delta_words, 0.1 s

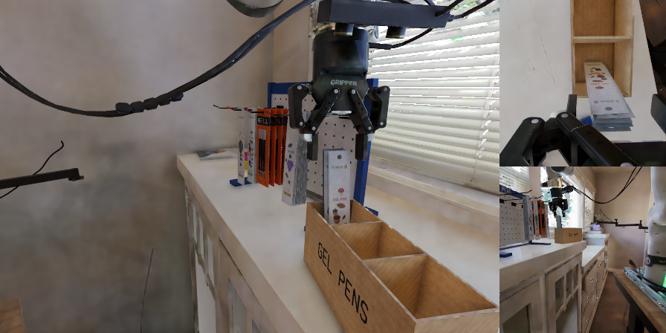R 126 93 382, 1 99 -17, -99 -2 -14, 71. Camera 272, 0 27 96, 100 0 0

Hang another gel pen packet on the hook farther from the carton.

R right 2 down 2 near 5 tipnear 1 tipright 1 close 1
